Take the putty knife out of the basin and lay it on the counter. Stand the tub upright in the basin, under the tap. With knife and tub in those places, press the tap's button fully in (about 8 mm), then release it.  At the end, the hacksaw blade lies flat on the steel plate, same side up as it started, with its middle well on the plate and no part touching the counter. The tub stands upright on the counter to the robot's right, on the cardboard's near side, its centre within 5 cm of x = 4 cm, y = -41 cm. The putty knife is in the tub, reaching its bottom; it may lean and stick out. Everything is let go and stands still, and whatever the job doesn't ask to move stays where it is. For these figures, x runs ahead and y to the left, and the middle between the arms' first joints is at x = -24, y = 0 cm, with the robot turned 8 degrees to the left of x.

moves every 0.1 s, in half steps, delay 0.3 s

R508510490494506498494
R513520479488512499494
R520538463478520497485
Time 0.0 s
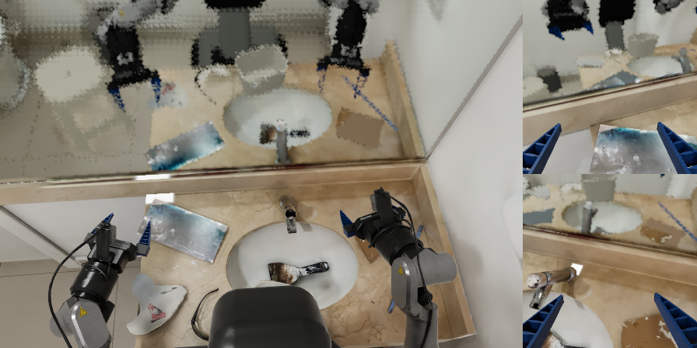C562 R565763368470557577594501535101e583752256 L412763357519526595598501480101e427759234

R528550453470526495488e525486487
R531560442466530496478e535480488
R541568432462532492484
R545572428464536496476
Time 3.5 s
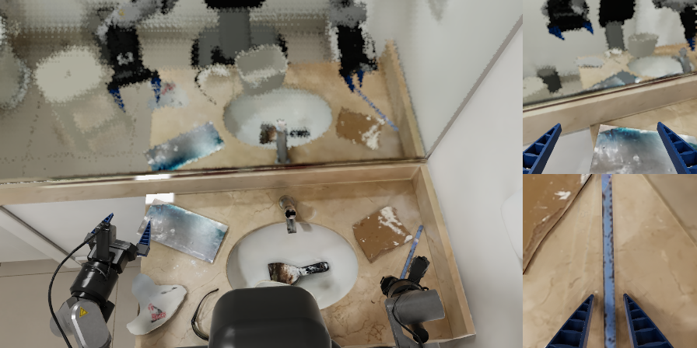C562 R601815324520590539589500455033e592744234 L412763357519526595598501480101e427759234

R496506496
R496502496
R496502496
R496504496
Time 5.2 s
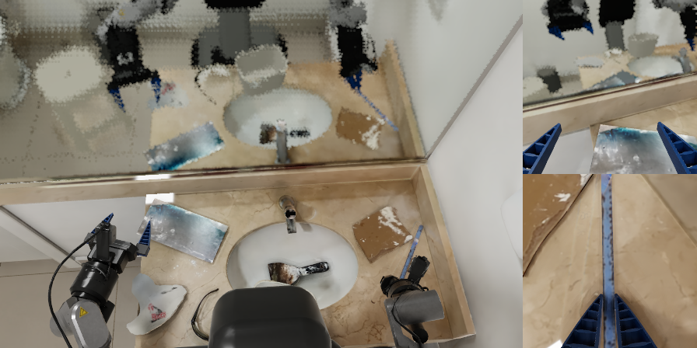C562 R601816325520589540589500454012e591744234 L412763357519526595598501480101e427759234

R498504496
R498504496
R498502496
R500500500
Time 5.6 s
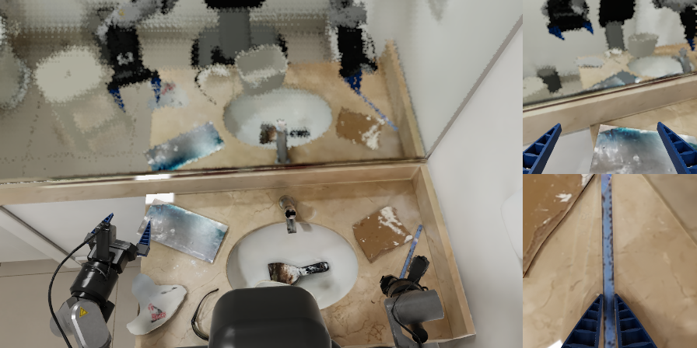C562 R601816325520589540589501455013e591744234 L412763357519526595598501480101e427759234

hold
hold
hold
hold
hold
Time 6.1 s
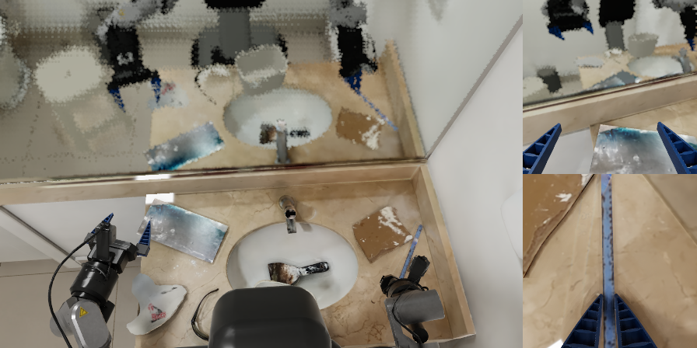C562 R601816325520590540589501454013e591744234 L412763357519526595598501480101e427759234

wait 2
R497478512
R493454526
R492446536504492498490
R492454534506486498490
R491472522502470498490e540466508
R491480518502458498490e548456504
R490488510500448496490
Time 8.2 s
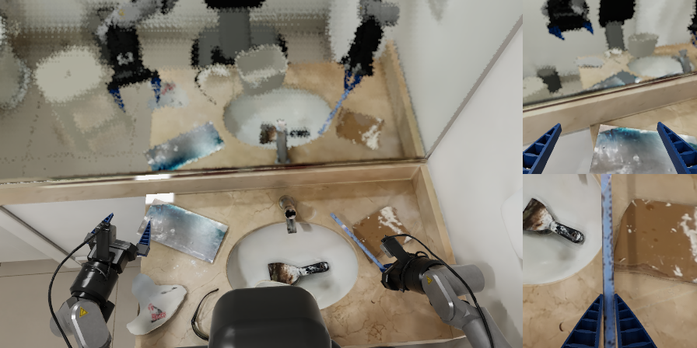C562 R587802336470589534573499568012e615717250 L412763357519526595598501480101e427759234

R479484521504440498490
R479484523504444498490
R479486521504450500490
R461488518504460500490
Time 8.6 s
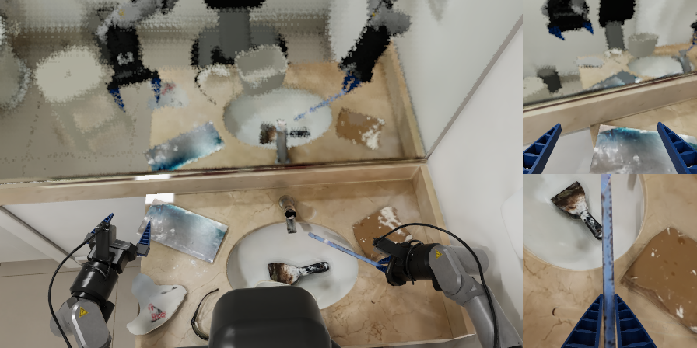C562 R583800337460590518538498593012e614718261 L412763357519526595598501480101e427759234

R443488517504468500490
R404492513506480500490
R376494512508492500490e489508523
R356496505506500502490e485512523
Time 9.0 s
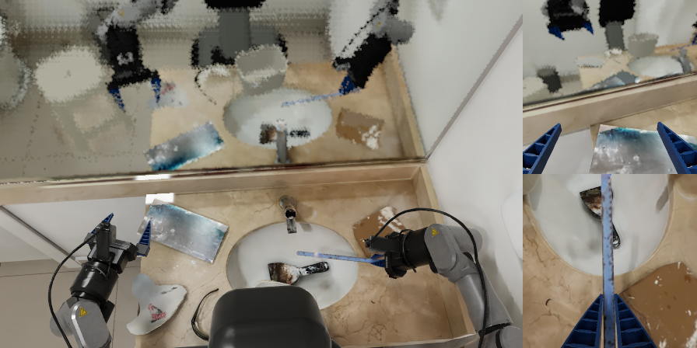C562 R577798340457590505507498600012e612719271 L412763357519526595598501480101e427759234

R360496501506502500490
R354494503508502502490
R352494503508502502490
R352492505508504502490
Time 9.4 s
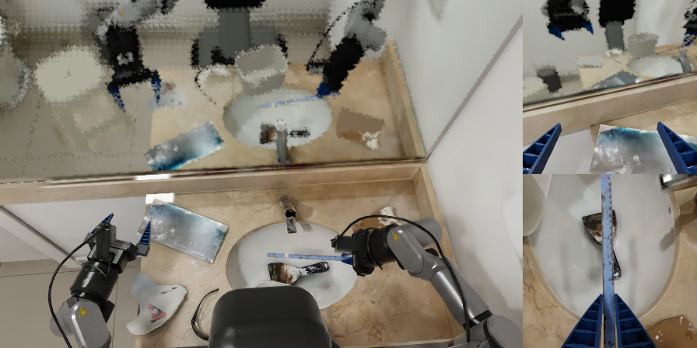C562 R554798341458590507505494600012e608723276 L412763357519526595598501480101e427759234

R352492505508504502490
R352494507506502502490
R352496509506504502490
R355500519508504502490
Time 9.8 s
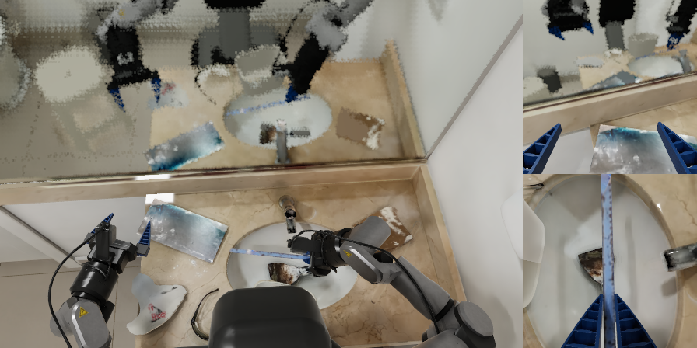C562 R526798342459590513510490599012e598732283 L412763357519526595598501480101e427759234

R355504523508504502490e393520555
R359510535506506502490e386508553
R364514545508506500490
R368520550506506500490
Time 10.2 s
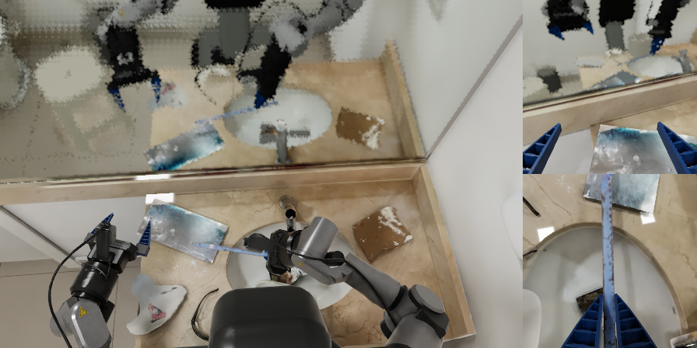C562 R498799344460590519515486598012e579740293 L412763357519526595598501480101e427759234

R368522554506506502490
R388522551506506500490
R404524543506506500490
R441528527
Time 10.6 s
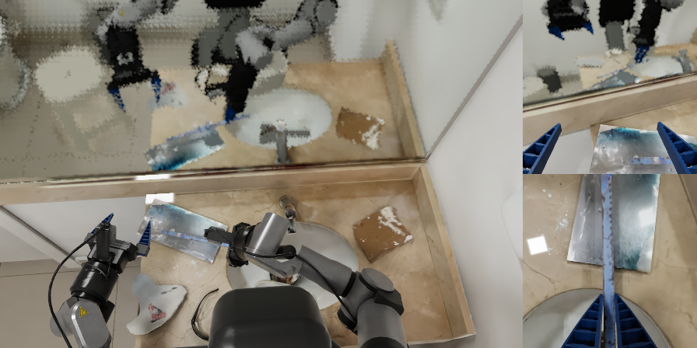C562 R472804353461589524520482596012e555741301 L412763357519526595598501480101e427759234

R471534511e462480510
R492522506e488484511
R500502506
R500494506
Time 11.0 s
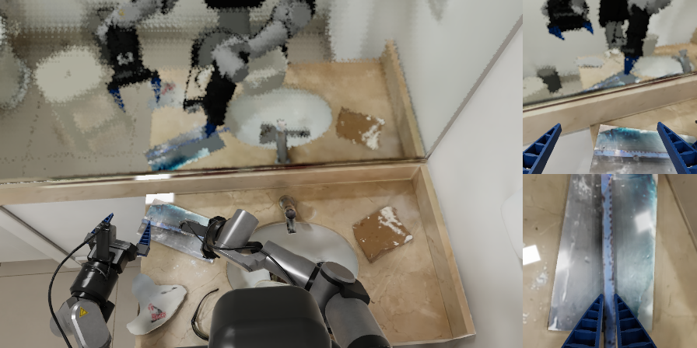C562 R456811360461588528524481595012e536738303 L412763357519526595598501480101e427759234

R500496504
R498498504
R498496504
R498496502
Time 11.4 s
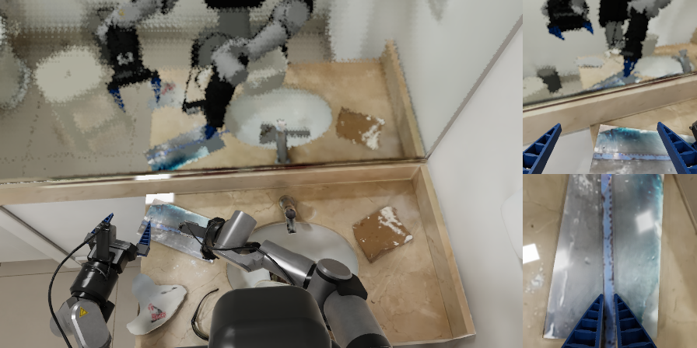C562 R456812360462588528524480595012e535736304 L412763357519526595598501480101e427759234

hold
hold
hold
R500500500500500500515
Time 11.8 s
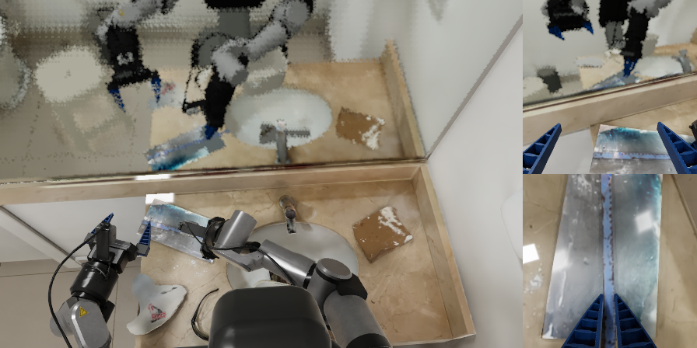C562 R456812361462588528524480595012e535736304 L412763357519526595598501480101e427759234

R500500500500500500515
R500500500500500500512
hold
hold
hold
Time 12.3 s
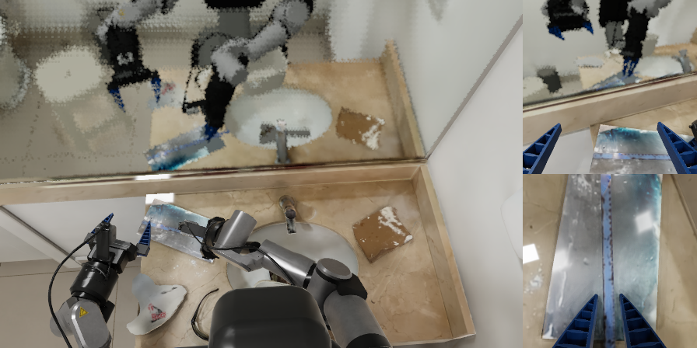C562 R456812361462588528524479595025e535736304 L412763357519526595598501480101e427759234

hold
R510476496
R520454493
R545444486498498498500
R569446477496494494500
R597466471494490490510e597486517
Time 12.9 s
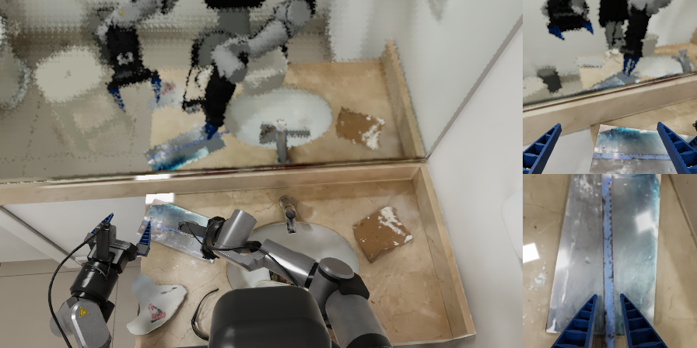C562 R457809360462588528523479595026e538736305 L412763357519526595598501480101e427759234

R614484465493486488510e605482511
R630494462493484484512
R628494458491480482507
R628498462491480482510
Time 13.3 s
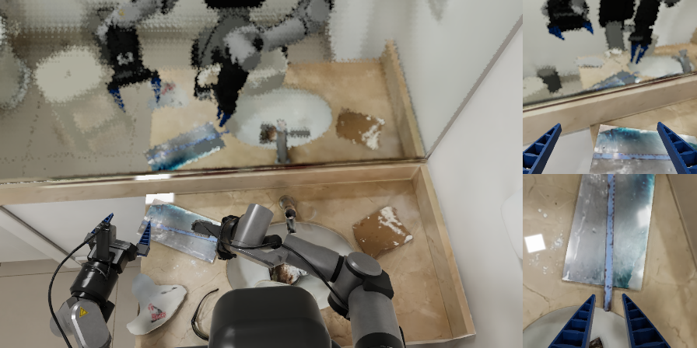C562 R472799355464591523517482597032e553734308 L412763357519526595598501480101e427759234

R629500466491482484507
R631514474491482482508
R631526482489480482505e574454490
R626544492489480482500e556458493
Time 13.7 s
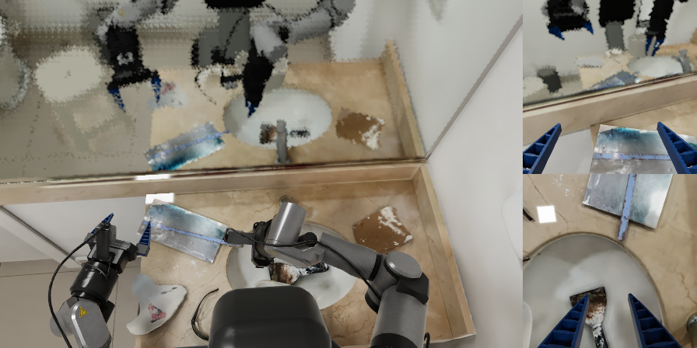C562 R497798347473595513502487599045e573729307 L412763357519526595598501480101e427759234

R627556508491482478500
R605578509491484482500
R590594508491488486500
R560602497494494492500
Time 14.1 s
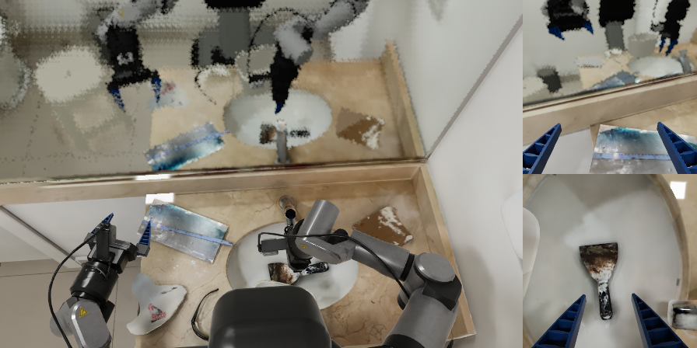C562 R522804344484599503486495599051e585723304 L412763357519526595598501480101e427759234

R534598496
R516574493
R512552491
R504526494
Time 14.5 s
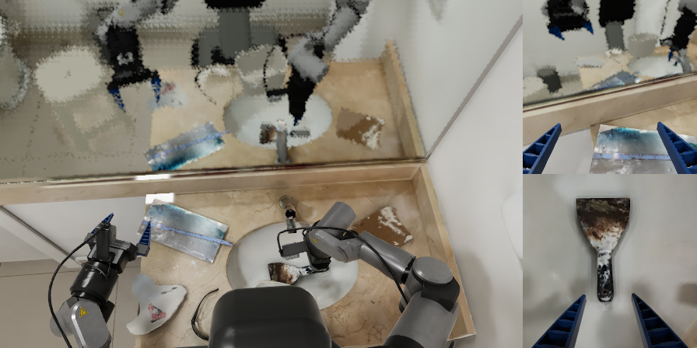C562 R538822347491600499479499598051e585726303 L412763357519526595598501480101e427759234

R502512494
R500504496
R498502496
R500502496
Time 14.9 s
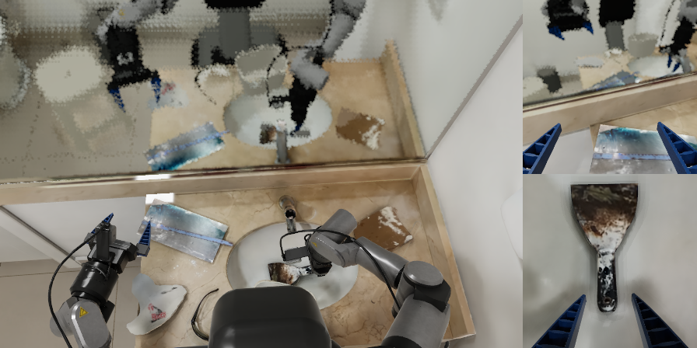C562 R540830346491600498480500598051e583730302 L412763357519526595598501480101e427759234

R500502496
R500502496
hold
hold
hold
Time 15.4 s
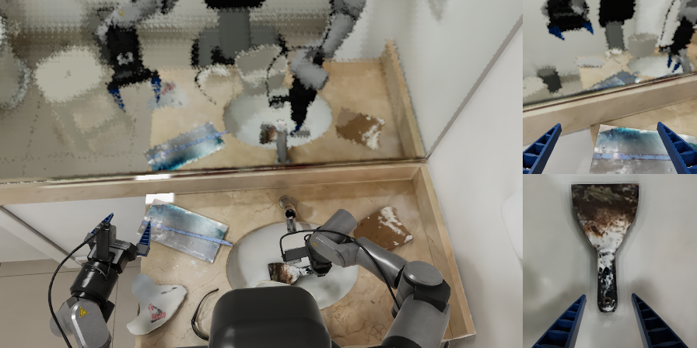C562 R539830346491600498479500598051e582730301 L412763357519526595598501480101e427759234

hold
R502528500
R504556498
R506572492
R506574492
R504544494
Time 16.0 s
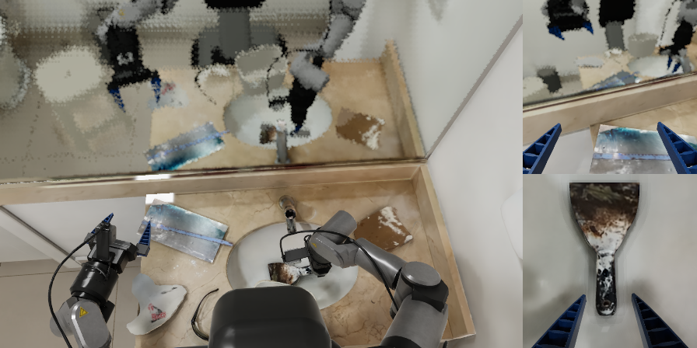C562 R540834346491600499479499598051e581731301 L412763357519526595598501480101e427759234

R502526494
R500524502
R500518500498502500460
R500506498498502500460
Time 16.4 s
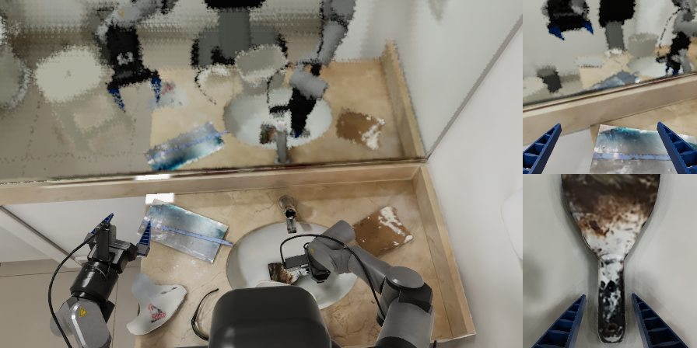C562 R541845345491600498479500598051e575737300 L412763357519526595598501480101e427759234

R500498502500502500462
R498498502500500500470
R498498502500502500470
R500498502500502500470
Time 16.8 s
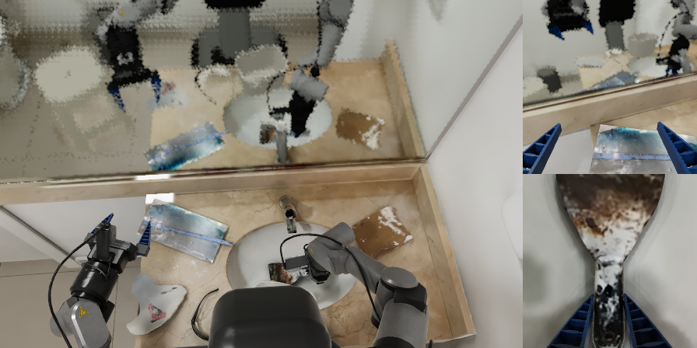C562 R541848345491600497479501598031e573738300 L412763357519526595598501480101e427759234

R498474502
R498450502
R502430506
R502422508
R500436508
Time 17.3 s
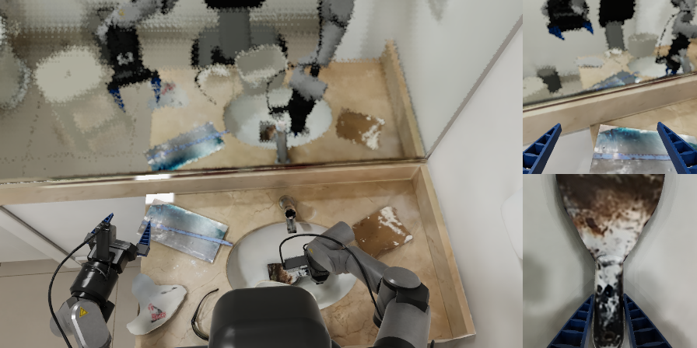C562 R540845344491600497479501598031e575736300 L412763357519526595598501480101e427759234

R500454506
R500478502e510498496
R500492504e504504494
hold
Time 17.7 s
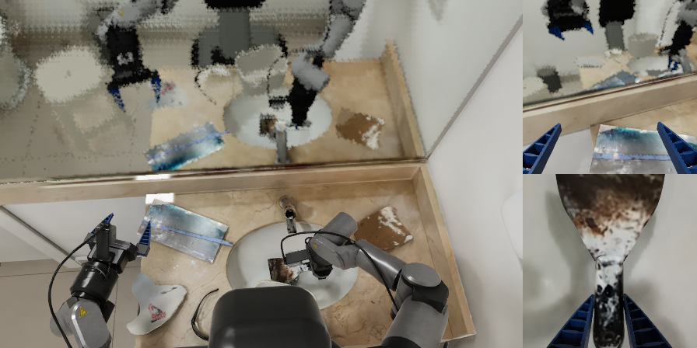C562 R540832344491600497479501598031e582731301 L412763357519526595598501480101e427759234

hold
hold
hold
R516478501500502500490
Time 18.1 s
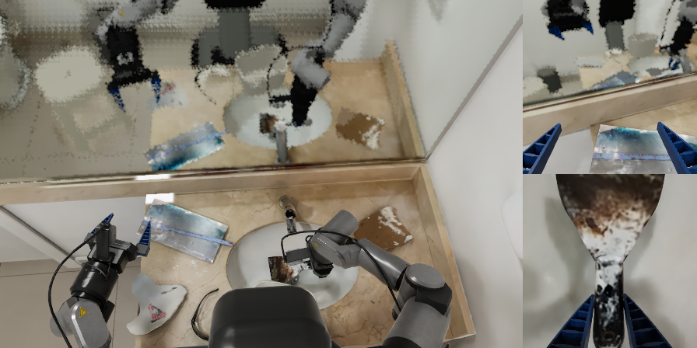C562 R540830345491600497480501598031e584730300 L412763357519526595598501480101e427759234

R532458502500504500490
R559428509502510500490
R570408507500514502490
R582408496500514502490
R585420480502514502490
R590450446500514502490
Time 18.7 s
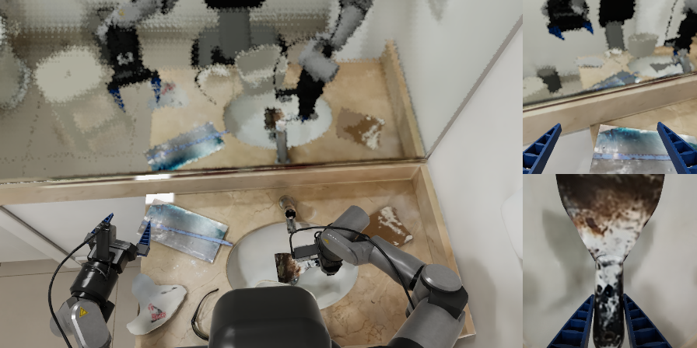C562 R547820345490599497483501599031e591725298 L412763357519526595598501480101e427759234

R594472423500512502490
R579490396498510500490
R564494383498508498490
R534502370
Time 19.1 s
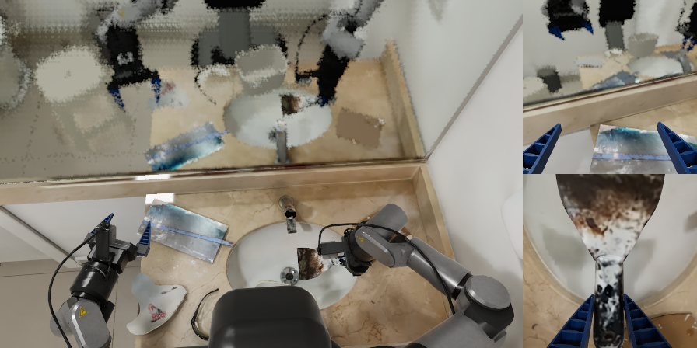C562 R564806339487599499491499600031e606712289 L412763357519526595598501480101e427759234

R518506365
R500512374
R501516388
R490530424
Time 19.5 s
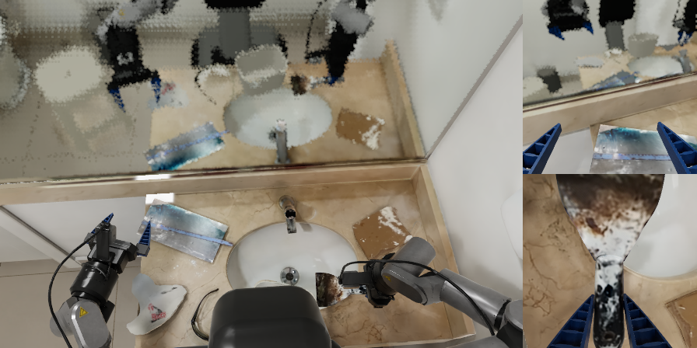C562 R573805317488599501495499600031e616699275 L412763357519526595598501480101e427759234

R484542451
R483540477e499550486
R493534488e497542486
R500520498
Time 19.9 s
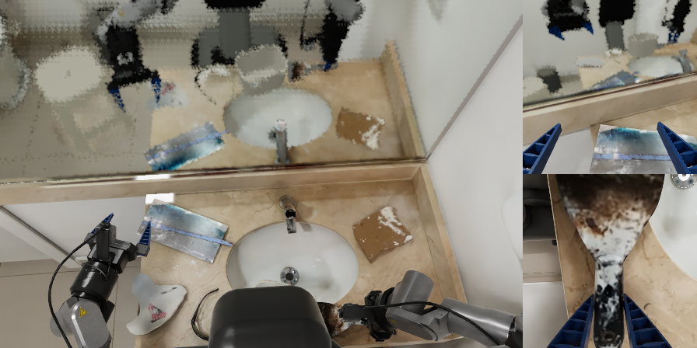C562 R572810300488599500495499600031e618695269 L412763357519526595598501480101e427759234

R500508498
hold
hold
hold
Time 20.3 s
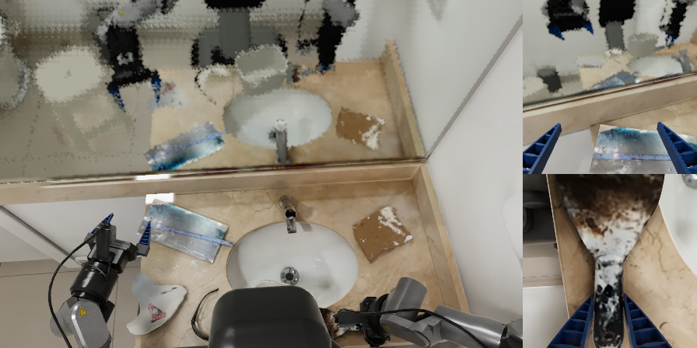C562 R571815297488599499496501600031e618701267 L412763357519526595598501480101e427759234

R500500500500500500520
R500500500500500500520
R500500500500500500517
hold
hold
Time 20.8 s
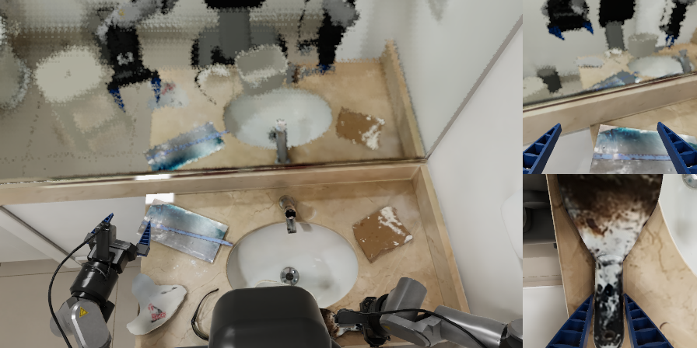C562 R571815297488599499496501600040e618702267 L412763357519526595598501480101e427759234

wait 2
R500476504
R500452506
R491418524502502502500
R480398535500506502500
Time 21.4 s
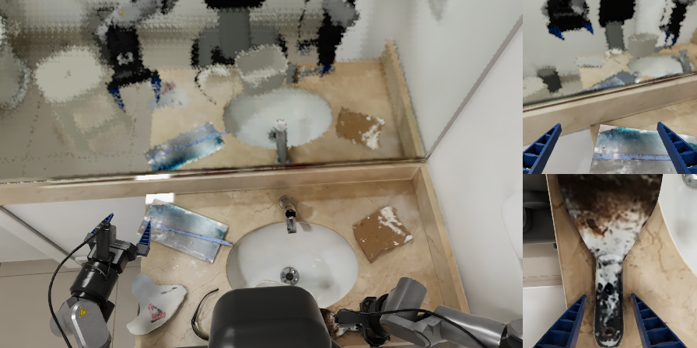C562 R571814297488599499496501600050e618700267 L412763357519526595598501480101e427759234

R459400556500516506500
R439412569500522510500
R424424576501526512496
R414430576499526514500
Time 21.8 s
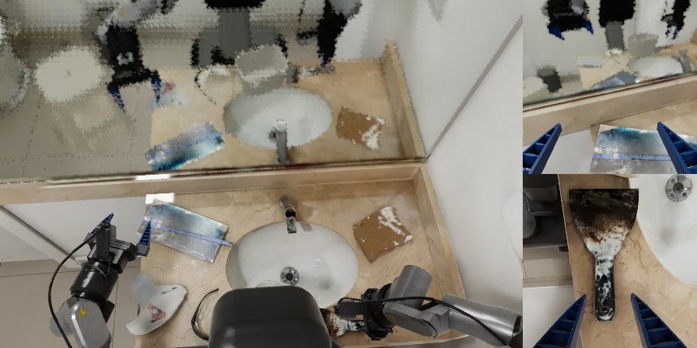C562 R567799301486599497499503600050e618691270 L412763357519526595598501480101e427759234

R399444565499522514500
R389456555501520512500
R377478532500512508500
R375494514502504504500
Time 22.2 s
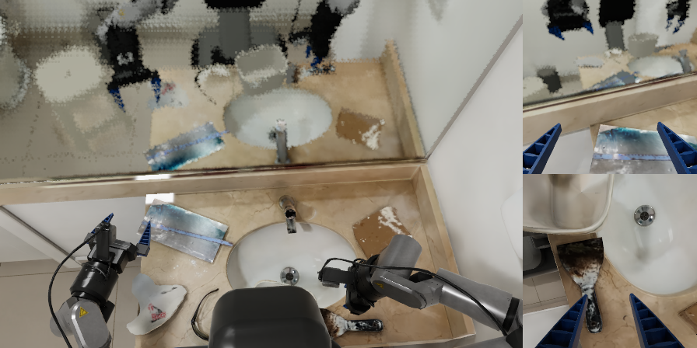C562 R553785313478597497517506598047e616695277 L412763357519526595598501480101e427759234

R386502497
R402504493
R434504495e454508550
R454504496e470486539
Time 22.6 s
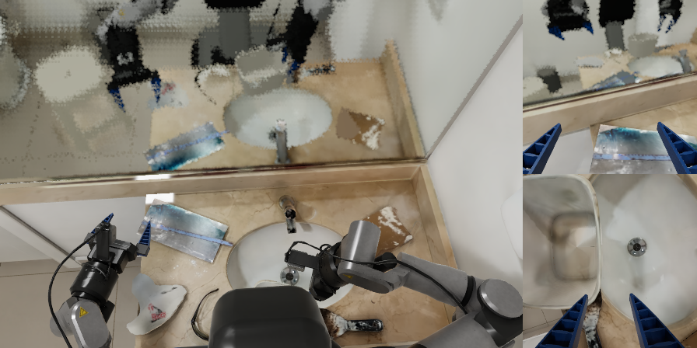C562 R530781319474597500524507597046e606710290 L412763357519526595598501480101e427759234

R482502501
R492500500
hold
hold
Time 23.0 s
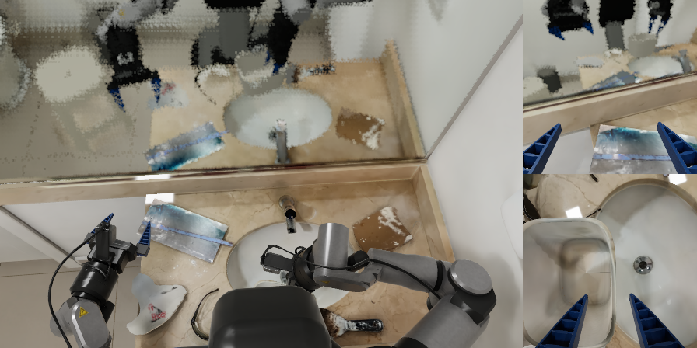C562 R517782317473596500523507597046e598714299 L412763357519526595598501480101e427759234

hold
hold
R496520502
R492540502500498500500
R492550496
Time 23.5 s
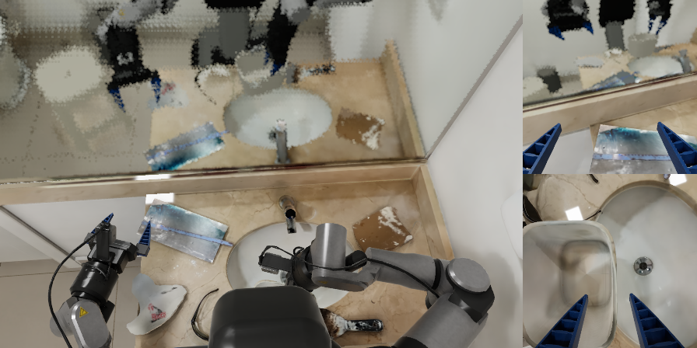C562 R517782317473596500523507597046e597714300 L412763357519526595598501480101e427759234

R492550496e490506506
R496540496e494496506
R502528500
R504514502500498500460
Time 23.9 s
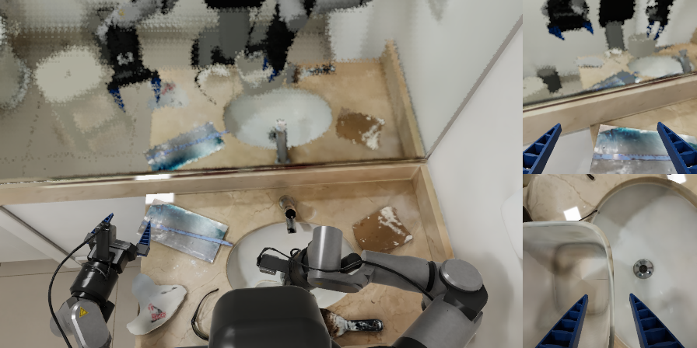C562 R515789318473596500523506597046e595717300 L412763357519526595598501480101e427759234

R502506498498498500460
R502502496498498500468
R502502498500498500487
hold
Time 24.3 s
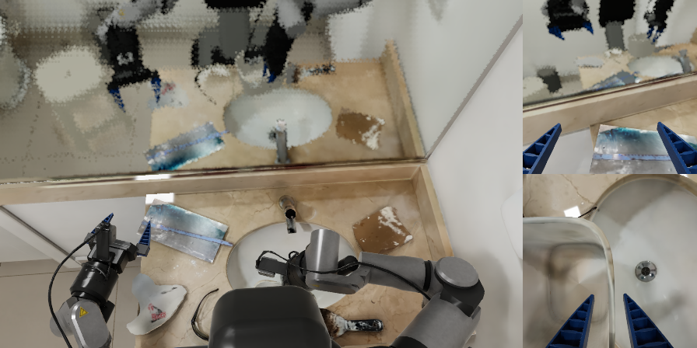C562 R515794318473596500522507597023e595717301 L412763357519526595598501480101e427759234

hold
hold
R502482500
R502462500
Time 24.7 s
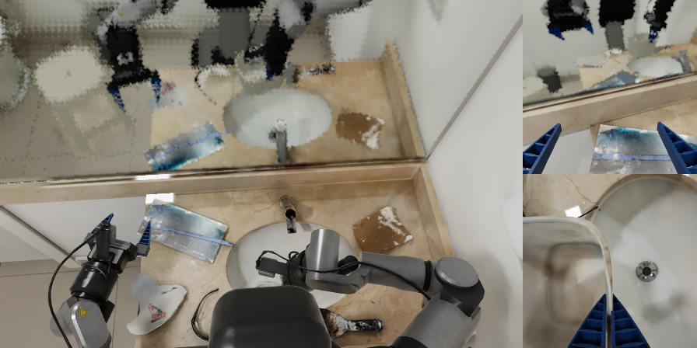C562 R515794318473596499522507597004e595717301 L412763357519526595598501480101e427759234

R498442506
R496436508
R496448508e503452518
R496460508e501454516
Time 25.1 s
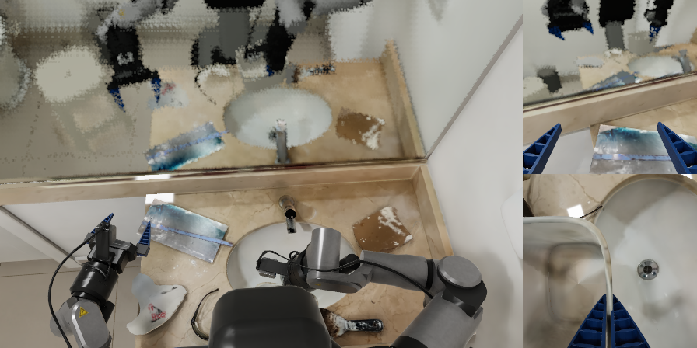C562 R515790317473596498520508598004e595715301 L412763357519526595598501480101e427759234

R500480506
R498492504
hold
hold
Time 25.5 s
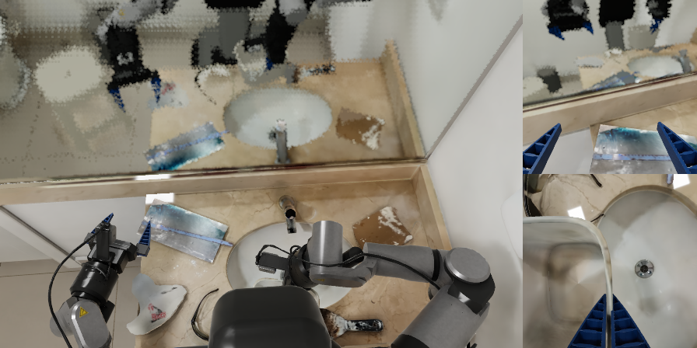C562 R515781318473596499520507598004e596708304 L412763357519526595598501480101e427759234

hold
hold
hold
hold
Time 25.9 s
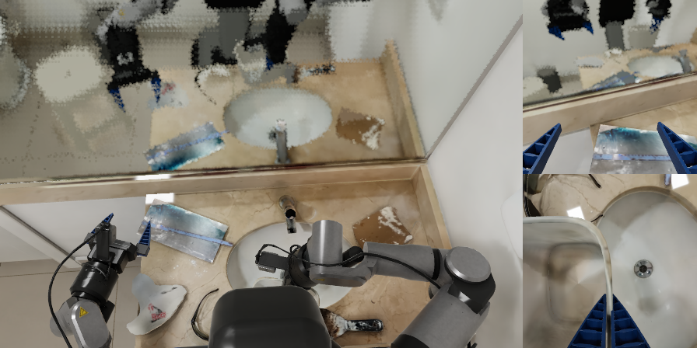C562 R515781318473596499521507598004e596707304 L412763357519526595598501480101e427759234

R508498508500510500497
R517498515500520500497
R529496529500536500497
R538496536500548500497
R546500542500554500497
